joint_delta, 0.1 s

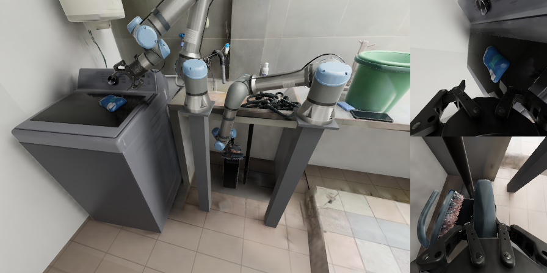R joints -14 -198 -61 -37 79 157, 288 107 -529, 7 -46 -88, -99 -17 1, 48. L joints 38 -72 -142 -178 285 -87, -64 699 236, -30 81 -50, 26 -43 -86, 87. Camera -786 19 540, 75 23 -62, 26 -97 -4

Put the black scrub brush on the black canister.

R499497505499499499460 L500500500500500500499
